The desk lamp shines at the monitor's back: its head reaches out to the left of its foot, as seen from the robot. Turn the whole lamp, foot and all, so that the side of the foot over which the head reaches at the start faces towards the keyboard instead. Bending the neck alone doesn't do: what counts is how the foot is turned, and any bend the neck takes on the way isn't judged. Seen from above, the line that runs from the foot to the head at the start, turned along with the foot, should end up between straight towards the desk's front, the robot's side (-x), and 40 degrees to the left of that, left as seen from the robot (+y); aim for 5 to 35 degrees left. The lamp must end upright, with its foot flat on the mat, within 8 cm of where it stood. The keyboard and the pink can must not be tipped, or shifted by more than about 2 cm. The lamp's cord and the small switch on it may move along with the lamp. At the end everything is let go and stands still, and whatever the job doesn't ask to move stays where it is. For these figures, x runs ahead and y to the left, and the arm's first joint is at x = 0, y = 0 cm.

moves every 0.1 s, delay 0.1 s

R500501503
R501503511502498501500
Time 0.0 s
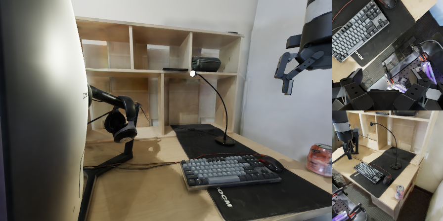C510 R587503313500600498583499445085

R502506523504496502500
R504510535506494503500
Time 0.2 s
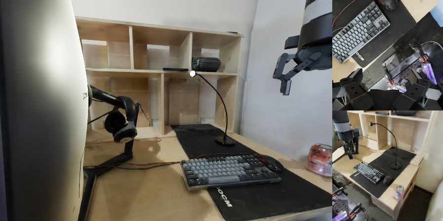C510 R587504316499600500584500446085

R505515546507492503500
R507518555508490504500
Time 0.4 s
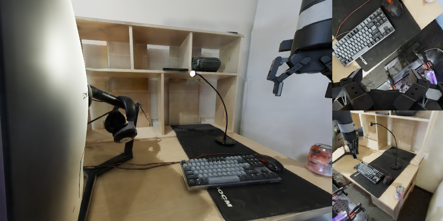C510 R588505323498600504586504450085

R508522562510488504500
R510524567512487504500
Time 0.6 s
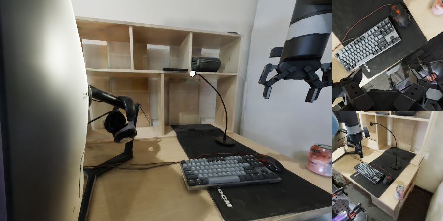C510 R589509333495599509589509456085

R511527571514486503500
R513531572514485503500
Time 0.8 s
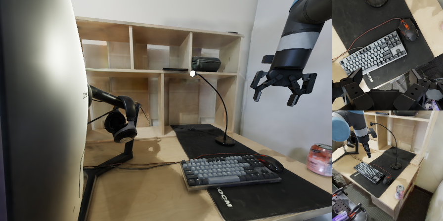C510 R591513346492598517593514465085

R514534571515484502500
R515535569516483501500
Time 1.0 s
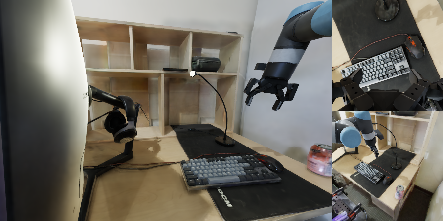C510 R593518359488596525595518475085

R514536565517483499500
R514538561517483498500
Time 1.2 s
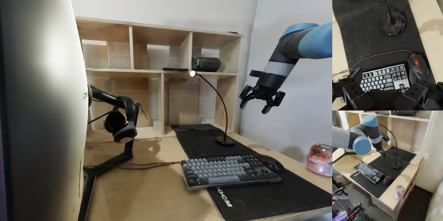C510 R596524372485593534597520488085

R513538555517483498500
R513538548517483497500
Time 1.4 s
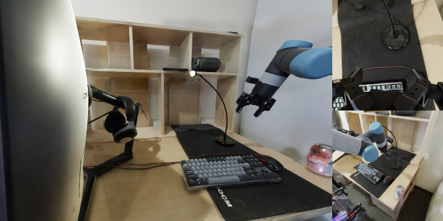C510 R599530383482589543598519501085

R512537541517484496500
R511535535516486495500
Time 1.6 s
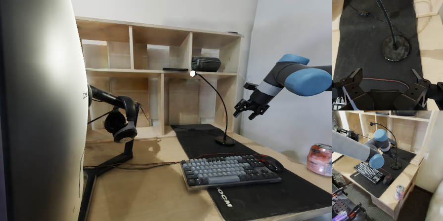C510 R601537392479584550598516514085

R509534528514487496500
R507531521512488496500
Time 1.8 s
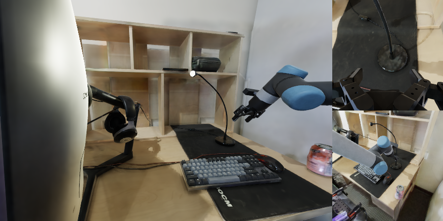C510 R603542399477579557597511524085

R505526516511490496500
R504521512509492496500
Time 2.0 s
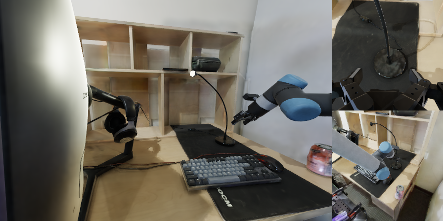C510 R604547403475575561595506532085

R503517508506495497500
R502512503503497498500
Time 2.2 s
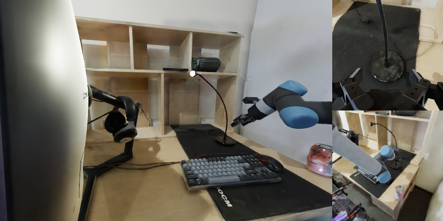C510 R605550405474572565593502536085

R501506501
R501503499
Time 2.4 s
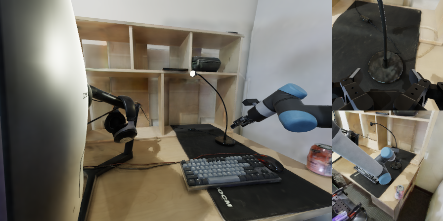C510 R605552406474571566593499538085

R500504499
R500504498
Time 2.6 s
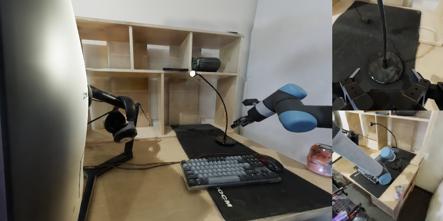C510 R605552406474571566592499538085

R500503498
R500502499
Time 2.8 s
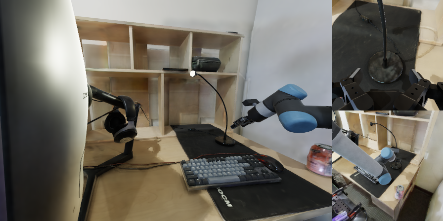C510 R605552406474571566592499538085

hold
hold
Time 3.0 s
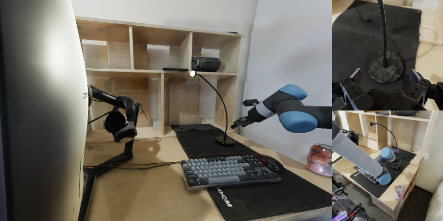C510 R605553406473571565592500538085

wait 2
R494509517
R479526547
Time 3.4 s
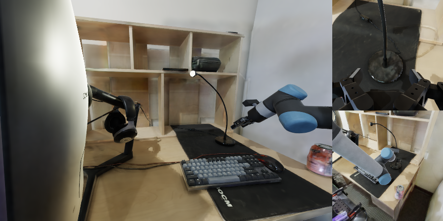C510 R605553406473571565593500538085

R471535559
R479524538
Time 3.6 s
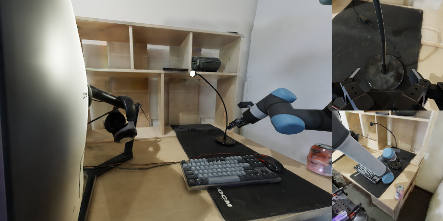C510 R601558415473571565593500538085

R492508512
hold
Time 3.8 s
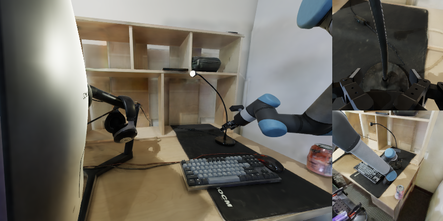C510 R598562421473571565593500538085

R499499501
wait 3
R499499501500500500460
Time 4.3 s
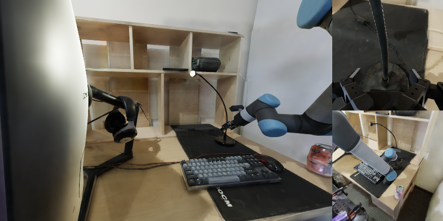C510 R598562421473571565593500538085

R499499501500500500460
R500499500500500500460
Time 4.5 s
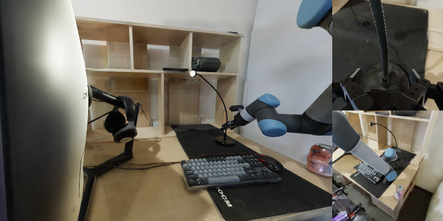C510 R598562421473571565593500538078

R500500500500500500460
R500500500500500500460
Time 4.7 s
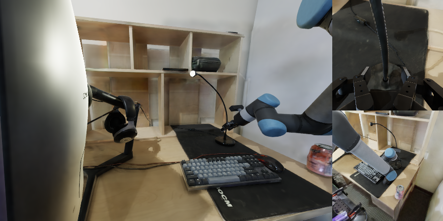C510 R598562422473571565593500538051

R500500500500500500460
R500500500500500500469
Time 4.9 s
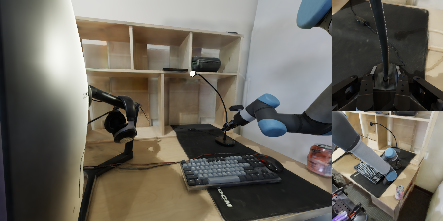C510 R598562422473571565593500538025

R500500500500500500483
R500500500500500500493
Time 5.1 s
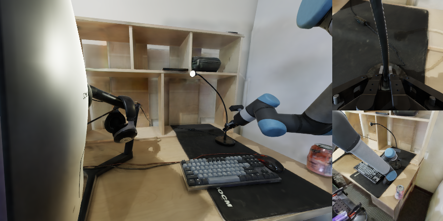C510 R598562422473571565593500538007

R500500500500500500493
R500500500500500500493
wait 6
R500498500
R500495500
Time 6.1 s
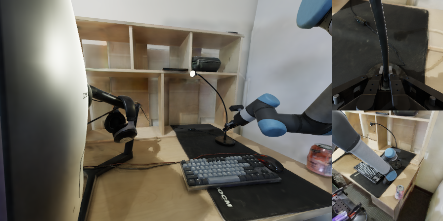C510 R598562422473571565593500538007

R500496500500497500493
R500496500501494500493
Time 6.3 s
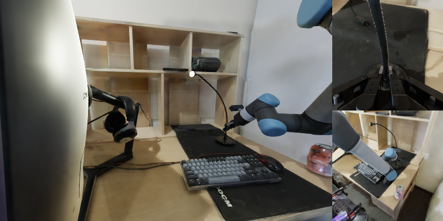C510 R597562421473571565592500538007

R500497500501488500493
R500497500501485500493
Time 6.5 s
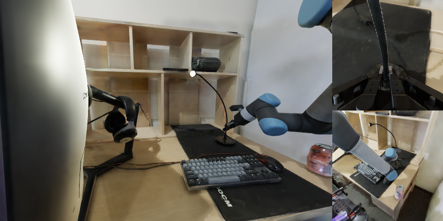C510 R597562421470571564590500543007

R501496501501481500493
R501496501501480500493
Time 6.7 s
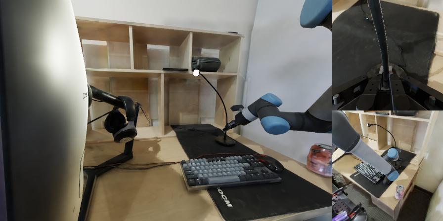C510 R597562421464571560586500552007

R501496501501478500493
R501497501501478500493
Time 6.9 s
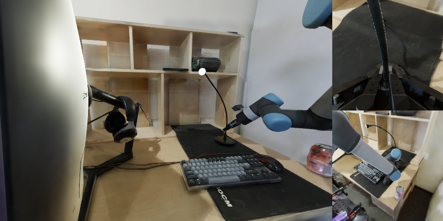C510 R597562421456571555578500563007

R501497501501478500493
R501498500500479500493
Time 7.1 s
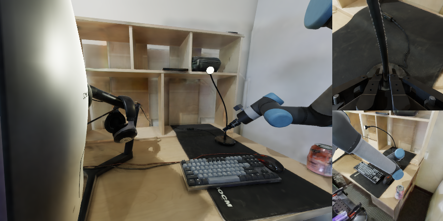C510 R596561421449571548568500573007

R501498500500479500493
R501498500501479501493
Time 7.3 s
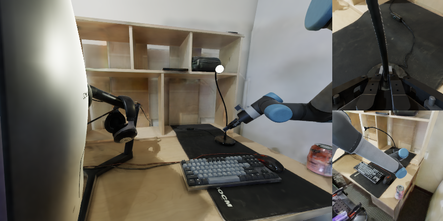C510 R596561420443571540558500582007

R502498501501479501493
R502499501501479501493
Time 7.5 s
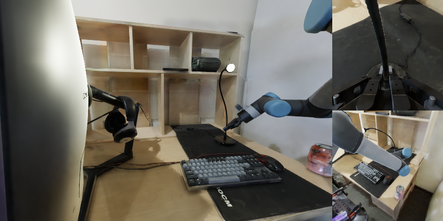C510 R596561420437571532546500589007

R502499501501481500493
R501499500501483500493
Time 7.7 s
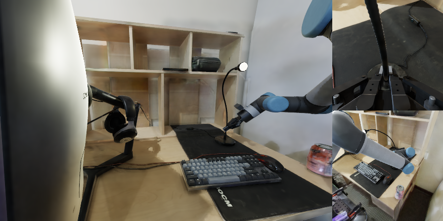C510 R596561420433571524534500594007

R501500500500488500493
R501500501500491500493
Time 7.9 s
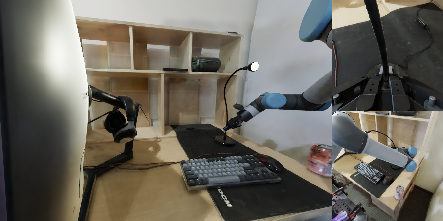C510 R596561420431571517524500597007

R500502501500496500493
R500502501
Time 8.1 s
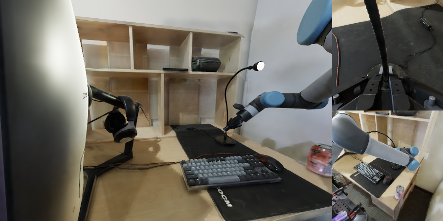C510 R597561420431571513519500598007

R499503501
R499502501
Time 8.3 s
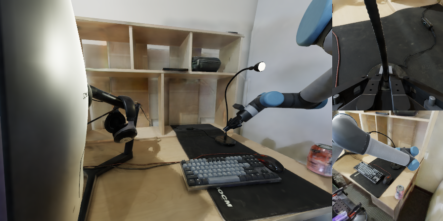C510 R597562420431571513519500598007

hold
hold
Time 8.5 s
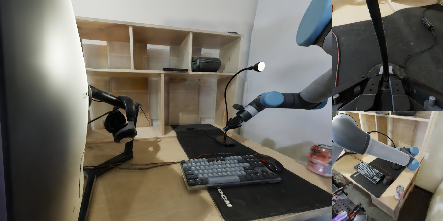C510 R597562420431571513519500598007

hold
hold
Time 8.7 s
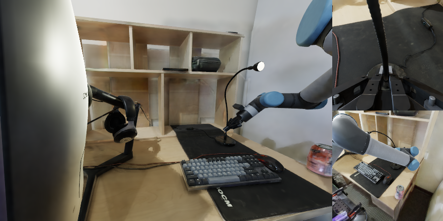C510 R597562420431571513519500598007

hold
hold
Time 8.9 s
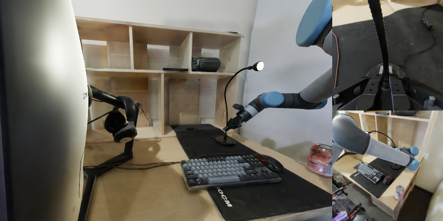C510 R597562420431571513519500598007

hold
hold
R500501500500500500540
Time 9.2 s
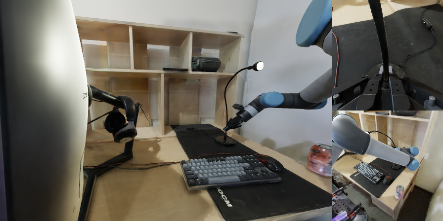C510 R597562420431571513519500598007

R500501500500500500540
R500500500500500500540
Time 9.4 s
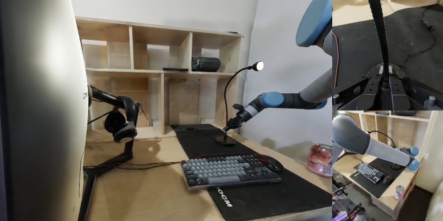C510 R597562420431571513519500598012

R499500499500500500540
R500500500500500500540
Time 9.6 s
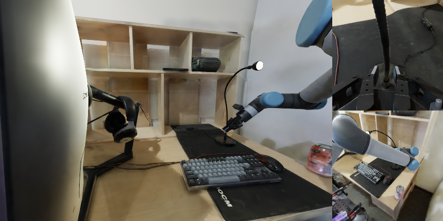C510 R597562420431571513519500598035

R500500500500500500540
R501499500500500500533
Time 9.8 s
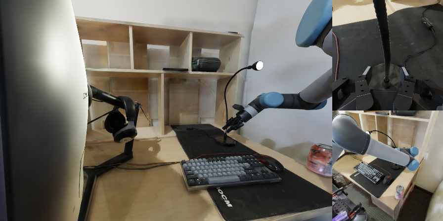C510 R596562420431571513519500598058

R500499500500500500521
R500499500500500500510
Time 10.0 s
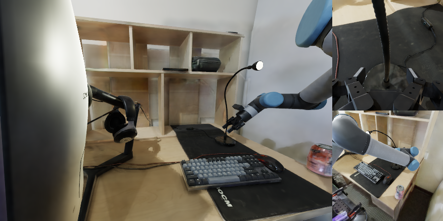C510 R596562420431571513519500598080

hold
hold
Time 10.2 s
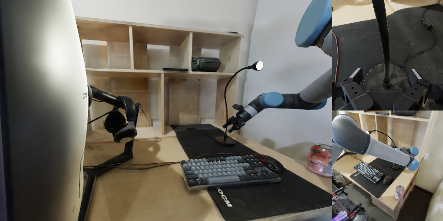C510 R596562420431571513519500598085

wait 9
R513490499
R539470495
R561451490
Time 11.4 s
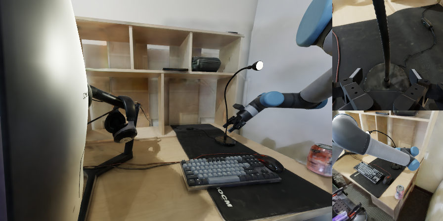C510 R599560420430571513518500598085

R557453489
R531474493
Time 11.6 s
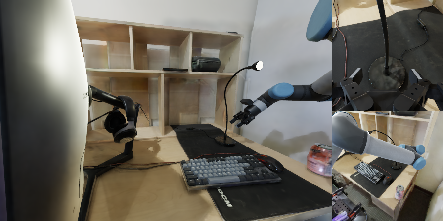C510 R610551418430571513518500598085

R510492498
hold
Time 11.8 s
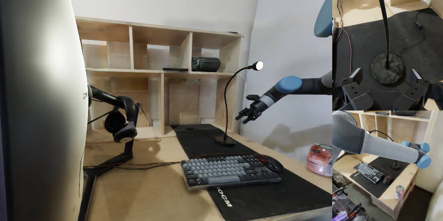C510 R615547417430571513518500598085

hold
hold
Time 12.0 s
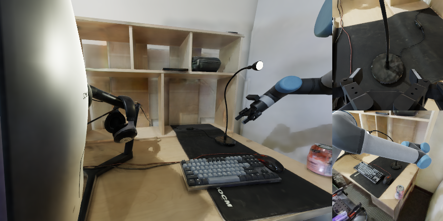C510 R615547417430571513518500598085

hold
hold
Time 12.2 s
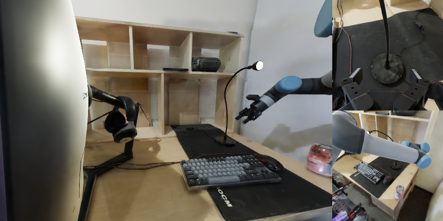C510 R615547417431571513518500598085

hold
hold
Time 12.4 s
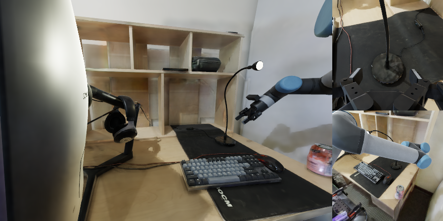C510 R615547417431571513518500598085

hold
hold
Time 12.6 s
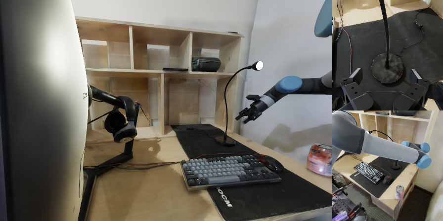C510 R615547417431571513519500598085

hold
hold
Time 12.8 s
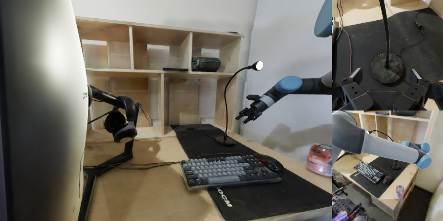C510 R615547417431571513519500598085

hold
hold
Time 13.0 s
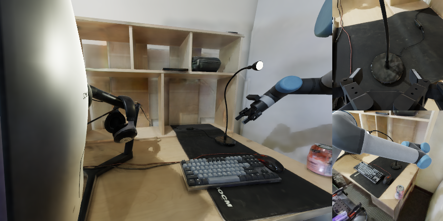C510 R615547417431571513519500598085

done
